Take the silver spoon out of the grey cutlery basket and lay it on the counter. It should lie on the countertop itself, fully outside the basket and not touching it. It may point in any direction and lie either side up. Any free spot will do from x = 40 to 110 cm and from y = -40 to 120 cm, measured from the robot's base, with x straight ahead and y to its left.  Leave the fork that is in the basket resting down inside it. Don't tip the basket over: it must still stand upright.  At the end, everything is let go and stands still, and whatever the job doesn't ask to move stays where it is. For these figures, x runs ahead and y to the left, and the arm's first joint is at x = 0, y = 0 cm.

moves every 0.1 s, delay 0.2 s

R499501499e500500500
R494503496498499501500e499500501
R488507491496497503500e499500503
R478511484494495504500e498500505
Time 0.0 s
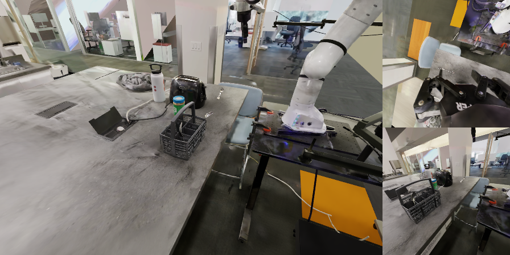C535 R589549555522595521490524403088e665476463

R469515478491493506500e496499508
R461519473489491509500e495499510
R454522468487489511500e494499512
R449524462485488512500e493499513
R445525456483487513500e491499514
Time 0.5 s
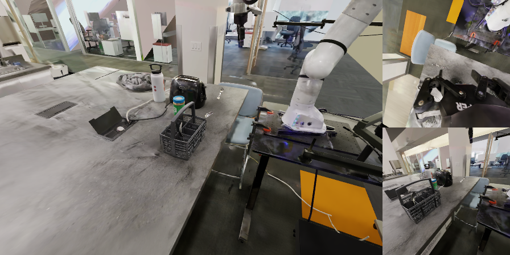C535 R580553547516598514495515401088e664476465

R442525450482487514500e489500515
R439525445481487515500e488500515
R437523440481487516500e486500514
R436522436480488517500e484500513
R436520433480489518500e482501512
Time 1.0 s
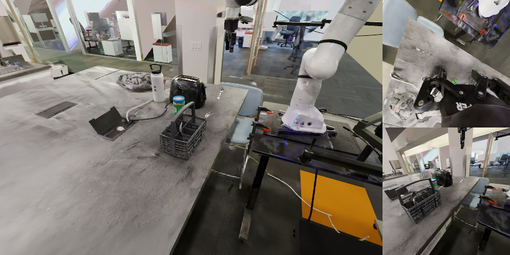C535 R559561528500600492509492401088e659476470

R437518431480490518500e480501511
R438516430481491518500e478501509
R440514430481493518500e477502506
R442513431482495518500e475502504
R445513434483497518500e474502501
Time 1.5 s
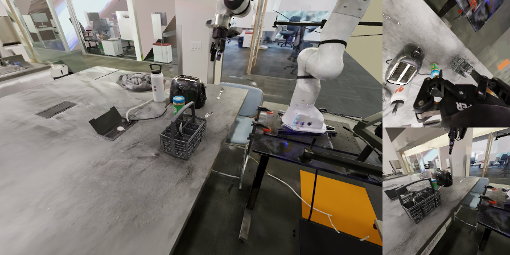C535 R535568501482592465525470408088e651476473

R448514437485499517500e473503498
R451515440487501516500e473503494
R454516443489503516500e473504491
R458518447490505515500e474504488
R463520451492506513500e475504485
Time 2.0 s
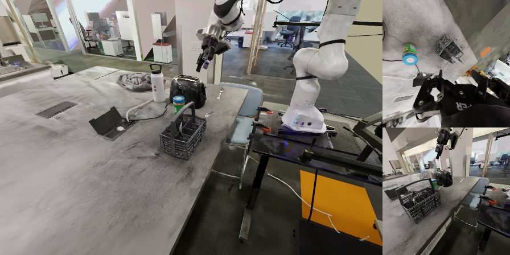C535 R514572474466576445535456417088e641477473

R468522456495508512500e477505482
R472524460497509511500e479505478
R477525463499510510500e482505475
R483526466501511509500e485505471
R487526470503512508500e488505467
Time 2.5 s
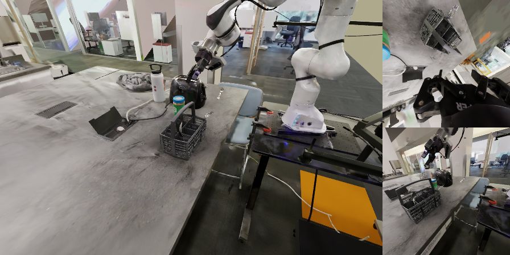C535 R501579454450563440535451420088e632479466

R492526474505512507500e491505466
R497526478507512506500e494506466
R502525482508512505500e498506466
R506523485509512504500e501506466
R510521486509511503500e504506467
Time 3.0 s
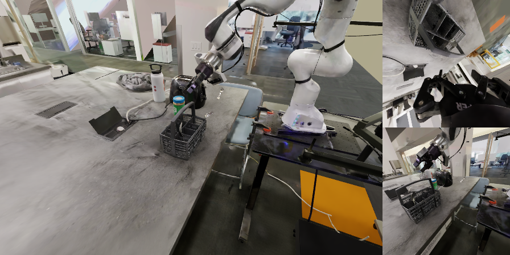C535 R496587441436558450526455415088e628481455

R513519487509511503500e507506468
R515517488509511503500e509506469
R518515489510510502500e511505470
R520513490510509501500e513505472
R521511490509508501500e515505474
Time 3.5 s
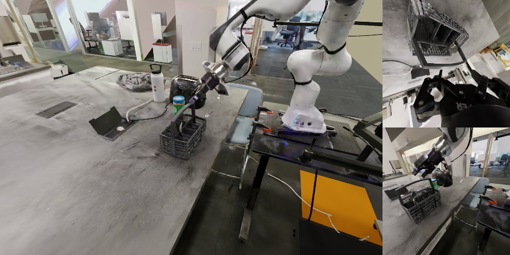C535 R500595433428559464514462409088e629483443

R522509490508508501500e516505476
R522508491508507501500e516505478
R521506492507506500500e517504480
R520504492506505500500e516504483
R519503493506505500500e516503486
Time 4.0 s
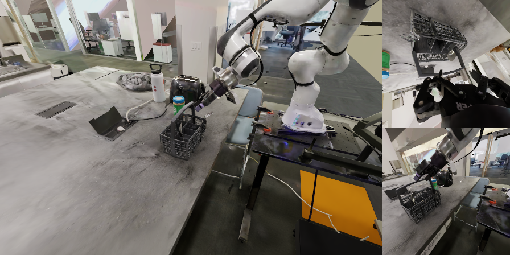C535 R507599427424561477504469405088e634485433

R518502494505504500500e514502488
R516502495505504500500e513502491
R514501497504503500500e511501493
R511500499504502500500e508501496
R508500501503501499500e506500498
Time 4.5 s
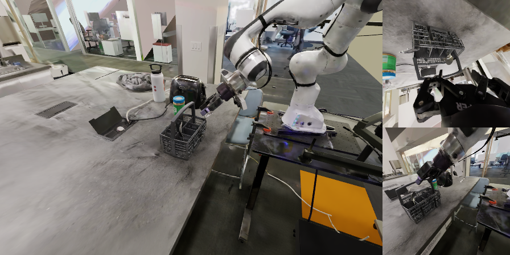C535 R513600422423562484499473404088e639486428

R506500503e504499500
R504499504
R503499504
R503499504
R504499503
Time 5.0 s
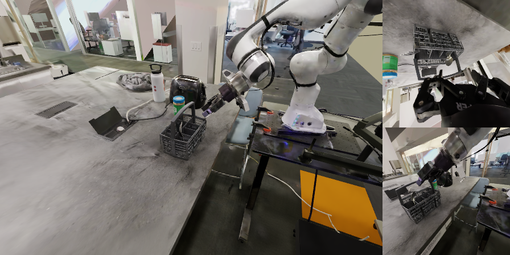C535 R515601421423562485498474403088e641487426

R503499502
R503500501
hold
hold
hold
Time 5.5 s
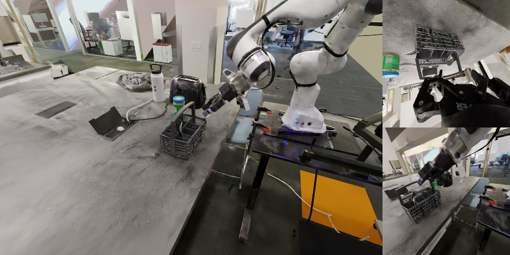C535 R516600422423563487497476403088e641487426

hold
hold
hold
R488508499500500500483
R476517500500499500483
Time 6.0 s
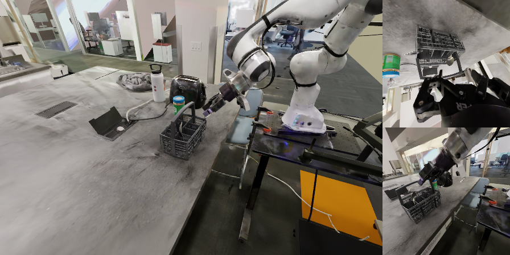C535 R516601423423563487497476403088e641487426

R467523501500499500485
R457528502500499501478e469534462
R454531502500499501483e469543454
R460533499500499500487
R465537496
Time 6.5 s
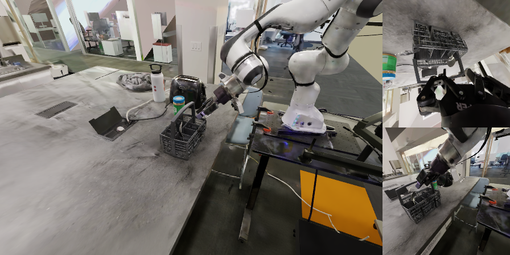C535 R508604423423562486498475403063e634490424

R469537495
R472534496e480544462
R478529497e486539467
R482527497
R485526497
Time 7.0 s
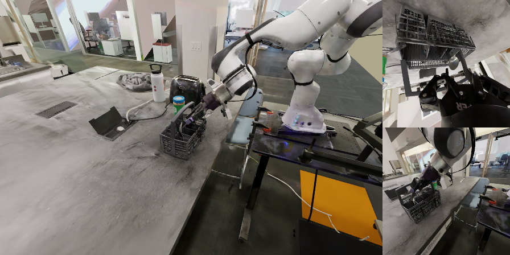C535 R498611423422561486499476403055e627500414

R486525497
R487524498e489527482
R488524498499499497500e490527483
R489524499499499497500
R490524499499500497500
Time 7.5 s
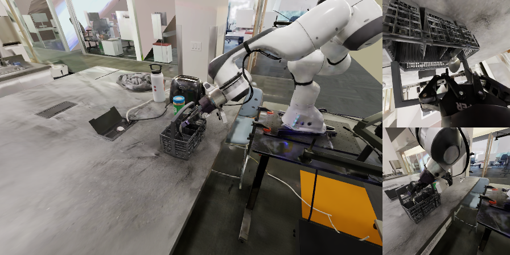C535 R493614422422560486499476403055e626507408

R492523500499500497500
R494521500499500497500
R496520500499500496500e493517491
R497519500498500496500
R498518500498500496500
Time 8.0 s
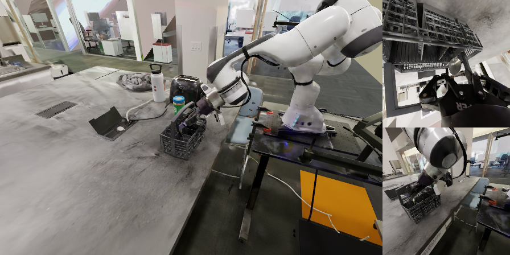C535 R491616421421560487499477403055e625511405

R498518500498499497500
R499516501499500497500
R499512501
R499507500
R499501498
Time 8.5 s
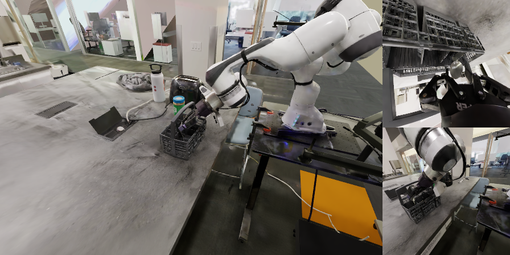C535 R490619421423562486499477403055e624513403

R500498499
R501498499
R502498500
R502498500
R502498500
